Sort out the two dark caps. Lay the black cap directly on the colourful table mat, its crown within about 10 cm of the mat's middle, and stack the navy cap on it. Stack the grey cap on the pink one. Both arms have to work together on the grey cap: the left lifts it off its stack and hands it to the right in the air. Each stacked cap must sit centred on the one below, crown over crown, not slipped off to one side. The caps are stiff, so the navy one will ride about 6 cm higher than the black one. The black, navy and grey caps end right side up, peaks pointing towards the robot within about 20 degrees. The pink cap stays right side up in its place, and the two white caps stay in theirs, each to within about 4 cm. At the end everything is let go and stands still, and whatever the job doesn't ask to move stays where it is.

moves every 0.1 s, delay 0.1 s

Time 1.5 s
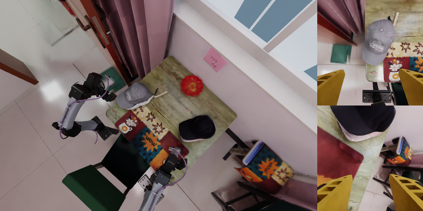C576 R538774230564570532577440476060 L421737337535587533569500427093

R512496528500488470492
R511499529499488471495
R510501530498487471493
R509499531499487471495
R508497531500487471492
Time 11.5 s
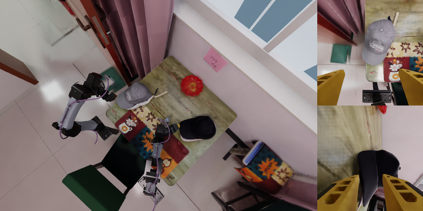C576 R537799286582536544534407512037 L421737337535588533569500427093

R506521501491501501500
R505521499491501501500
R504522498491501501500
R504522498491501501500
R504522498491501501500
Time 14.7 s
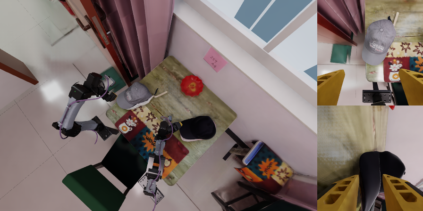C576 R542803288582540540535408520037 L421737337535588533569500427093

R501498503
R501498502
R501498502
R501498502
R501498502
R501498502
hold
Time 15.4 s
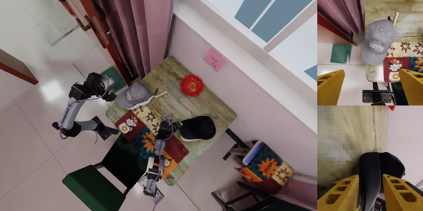C576 R542803289582540540535409520037 L421737337535588533569500427093

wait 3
R499497500
R499495500
R499491500
R499487500
R499486500
R499485500
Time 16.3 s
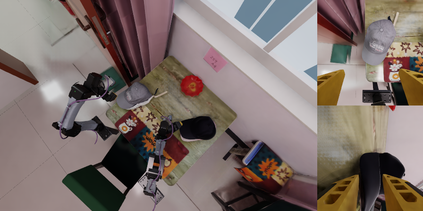C576 R542803289582541540536409521037 L421737337535588533569500427093

R499485500
R499484501
R499483501503501499500
R499483501504501499500
R499484501504501499500
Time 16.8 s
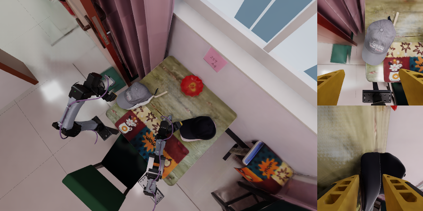C576 R542803289582542539536409522037 L421737337535588533569500427093

R499485501504501499500
R499488500
R499494500
hold
hold
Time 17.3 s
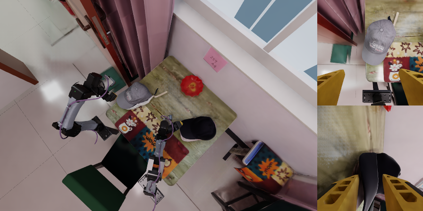C576 R543799289582540540535408519037 L421737337535588533569500427093

hold
hold
hold
hold
hold
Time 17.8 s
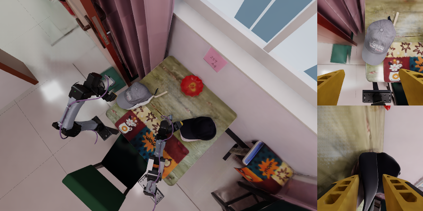C576 R543799289583540540535408518037 L421737337535588533569500427093

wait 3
R499500497
R499499494
R499498489499501500500
R499496486
R499494489
R501493490501501499500
R502494490502501498500
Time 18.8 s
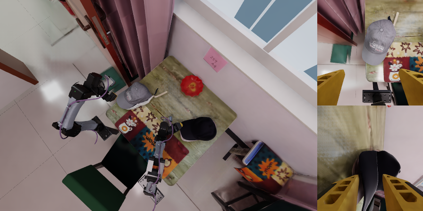C576 R542798286583540539535408519037 L421737337535588533569500427093

R503496488
R503495491
R505493494502500497500
R507491494503499496500
R506492494502499496500
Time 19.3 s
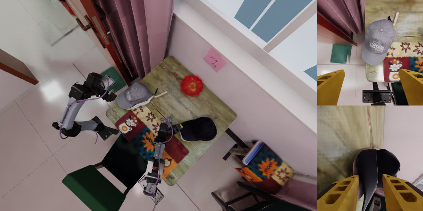C576 R542799284584539539534408518037 L421737337535588533569500427093

R506493495501500497500
R505492498
R505492498
R505493498
R505493498
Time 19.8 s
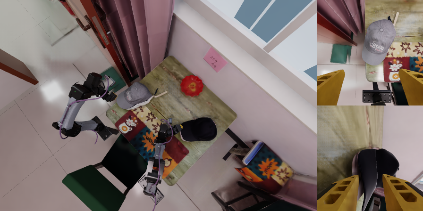C576 R543798283584537539533407517037 L421737337535588533569500427093

R505494498
R504496498
R501499498
R500502499
R499502499
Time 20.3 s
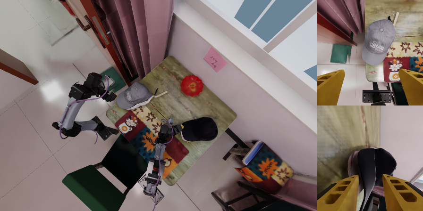C576 R544796283585535540531406516037 L421737337535588533569500427093

R499502500
R499502500
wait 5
R500504500
R500507500
R500507500
R500507500
R500507500
R500507500
R500507500
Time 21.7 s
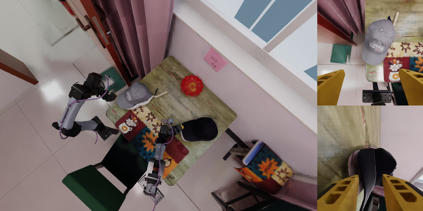C576 R544796282585535540531406516037 L421737337535588533569500427093

R500507500
R500507500
R500507500
R500507500
R500505500
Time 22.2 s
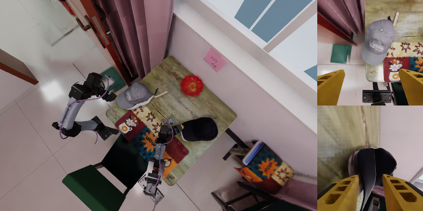C576 R544797282585535540531406515037 L421737337535588533569500427093

R500503500
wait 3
R501500497
R501500494
R502500490
R503498487
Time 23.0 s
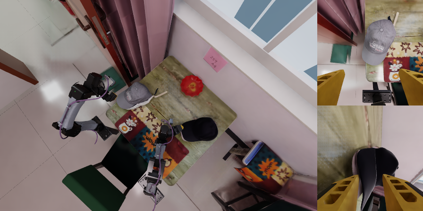C576 R544799281585536539532407517037 L421737337535588533569500427093

R504494486
R504494485
R503492487
R502487491
R500481495503497499500
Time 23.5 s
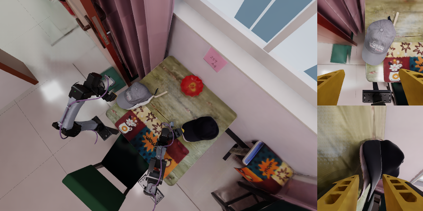C576 R546802275585537536532407518037 L421737337535588533569500427093

R500478496504497499500
R500478497504497499500
R500478500505497499500
R500479503505497499500
R499479505505497499500
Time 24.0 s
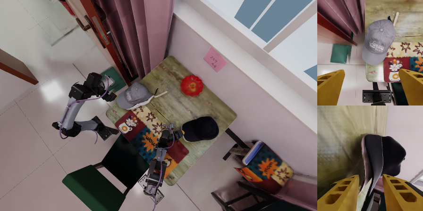C576 R546802272585538536533408519037 L421737337535588533569500427093

R499479505505497499500
R499480505504498499500
R499480505504498499500
R499482504504498499500
R499489503
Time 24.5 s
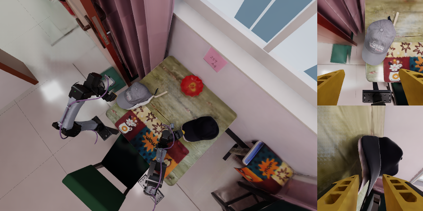C576 R546799273585536538532407517037 L421737337535588533569500427093

R499496501
hold
R500503499
R500503499
R500502499
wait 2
R495501497
R490501494
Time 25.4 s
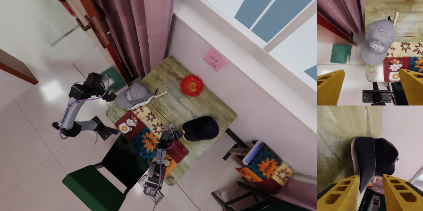C576 R546797273585535540532407516037 L421737337535588533569500427093

R489502487500497499500
R491499482502494498500
R500498477504488497500
R510497475506483497500
R513493485506485497500
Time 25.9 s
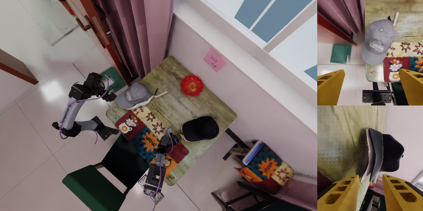C576 R543802263582538544531408522037 L421737337535588533569500427093

R514489489507484496500
R510487496508482495500
R506489496507483495500
R510491495506488496500
R508491500506490496500
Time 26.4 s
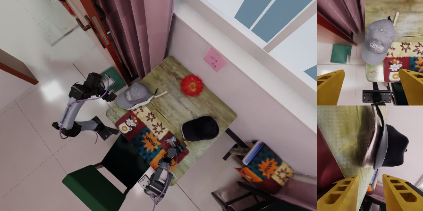C576 R551803252576536555528407523037 L421737337535588533569500427093

R507494501504491497500
R505498500502493498500
R504502504501495500500
R503504507501496500500
R505504509500497500500
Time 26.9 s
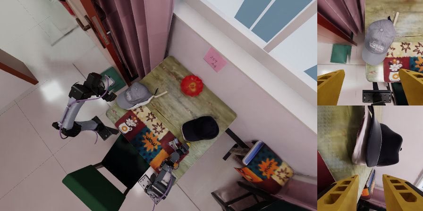C576 R554800251573531561524405520037 L421737337535588533569500427093

R507504509
R508503510
R508504511
R506506510
R504507508
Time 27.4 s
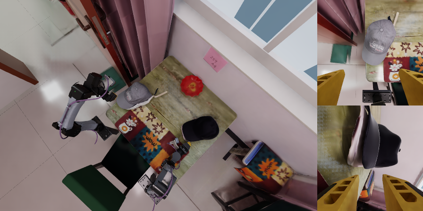C576 R556799252573530562523404519037 L421737337535588533569500427093

R503508506
R502508506
R502508506
R502508505
R501507504
R500506502
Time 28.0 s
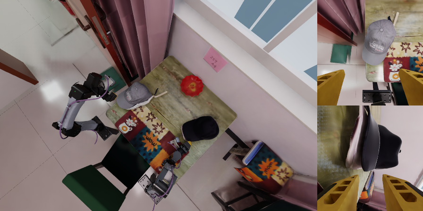C576 R557800254572530563523405519037 L421737337535588533569500427093

R500504501
R500503501
hold
hold
hold
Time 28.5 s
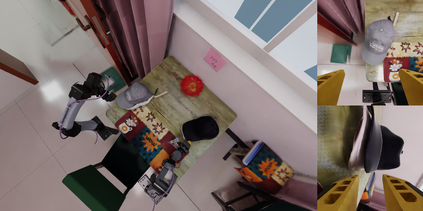C576 R557801254572531563523405520037 L421737337535588533569500427093

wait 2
R502500502
R504500503
R506500505
R506500506
R505500505
R505501504
R505501504
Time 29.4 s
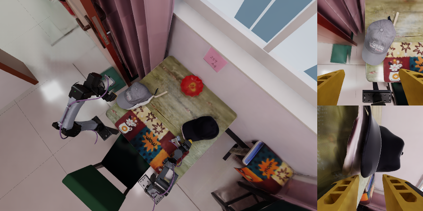C576 R559801257572531563523405520037 L421737337535588533569500427093

R506502504
R505501503
R504501502
R502502501
R501502500
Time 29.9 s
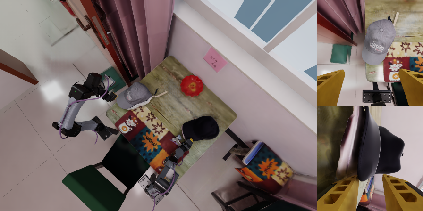C576 R561801258572530563523405520037 L421737337535588533569500427093

R501502500
R500502499
R501502499
R500502499
R500502499
hold
hold
R500502500
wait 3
R501500502501500499500
R502498504503500497500
R504495507505500495500
R504491508506500493500
R503489507505500494500
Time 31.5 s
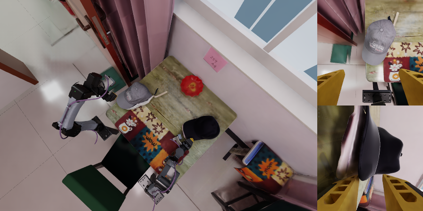C576 R562801260572528563521404518037 L421737337535588533569500427093

R502488506505500495500
R501488504504500496500
R501485504505500496500
R501484504505500496500
R500485504505500496500
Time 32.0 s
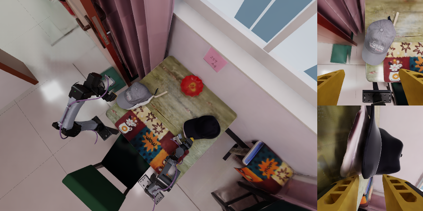C576 R562802260572527564520404518037 L421737337535588533569500427093

R501484504505500496500
R501485503505500496500
R501488502504500497500
R500491502503500498500
R500494501
R500496500
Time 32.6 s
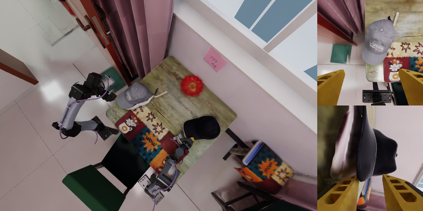C576 R563800261573522565517403515037 L421737337535588533569500427093

R500497500
R500498500
hold
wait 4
R500498500502501500483
R500498501504501500483
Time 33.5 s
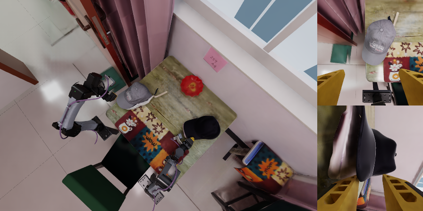C576 R563799261573522565516402514033 L421737337535588533569500427093

R501498501506501500480
R500500501507501501489
R500503501507501501492
R500506500506501502500
R500505500505501501493
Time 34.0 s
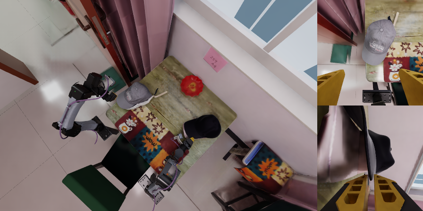C576 R563795262574515566514401506006 L421737337535588533569500427093

R500503500505500501494
R500496500505500501495
R500490500505500500500
R500480500505500499500
R500469500506500497496
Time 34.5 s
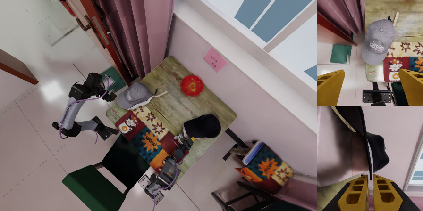C576 R564792262574509566512401500004 L421737337535588533569500427093

R500454500508500495496
R500447500508500495497
R500445499508500494497
R500447500507500494497
R500455500505500495497
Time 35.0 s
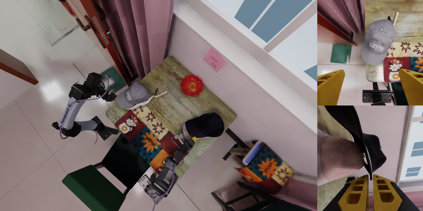C576 R564775262575496567504401490003 L421737337535588533569500427093

R500461501503500496497
R501475501
R501486501
R501495501
R501497501
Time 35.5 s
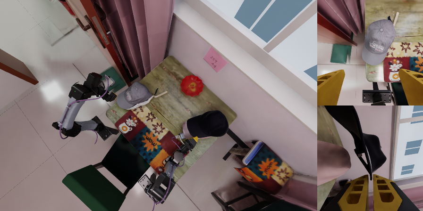C576 R564764262574490566500401485003 L421737337535588533569500427093

R501495501
R500494501
R500493501
R500492500
R501495500
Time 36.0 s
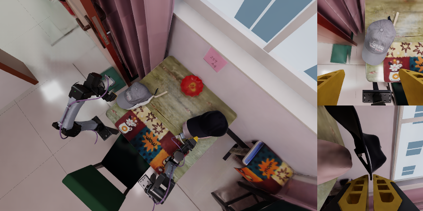C576 R564764262574491566500401486003 L421737337535588533569500427093

hold
hold
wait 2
R485498501501498503497
R470494501502497505497
R472495500503497505497
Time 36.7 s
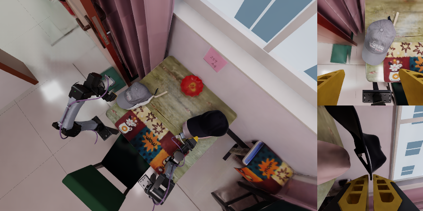C576 R563762263574490567500401486003 L421737337535588533569500427093

R466498498503496507497
R467507495502497510497
R463511493500497512497
R458510494501496512497
R458512493501497512497
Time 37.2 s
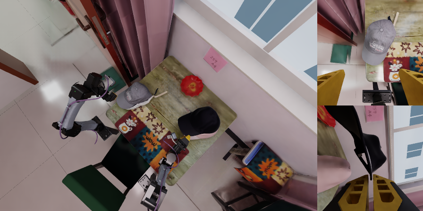C576 R547755264568489573506402481003 L421737337535588533569500427093

R460516491501498512497
R461522489500498513497 L500508505497499498500
R461524488499498513497 L501516510494499496500
R463524486499498512497 L502523514492499494500
R463526485499499511497 L505528518490500491487
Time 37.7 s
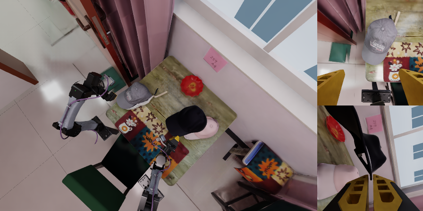C576 R528754263562493578517404478003 L419740338535588531571497429093

R464528484499499511497 L509531521489501488487
R464529484499499511497 L510532522489501487494
R464528483499500511497 L511531521489501486485
R465527482499500510497 L510529520489501485485
R465528482499501510497 L509529519489501485492
